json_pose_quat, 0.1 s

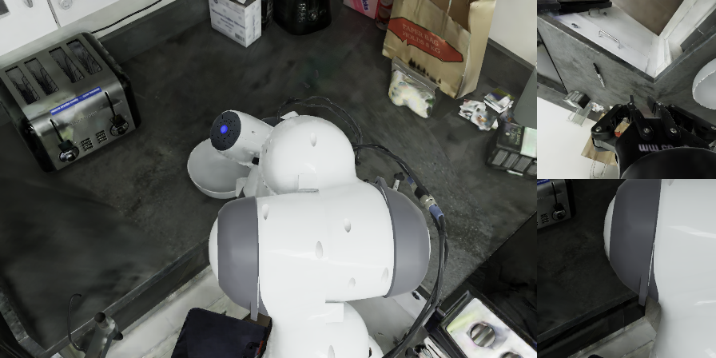R 499 98 137, 46 -34 -82, 19 94 -29, 36. Camera -195 -4 1112, 54 15 -83, 26 -97 0
{"arm": {"position": [0.499, 0.098, 0.137], "rotation": [0.249, 0.054, 0.953, -0.166], "gripper": 0.036}}

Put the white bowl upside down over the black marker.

{"arm": {"position": [0.475, 0.138, 0.132], "rotation": [0.321, 0.125, 0.928, -0.143], "gripper": 0.035}}
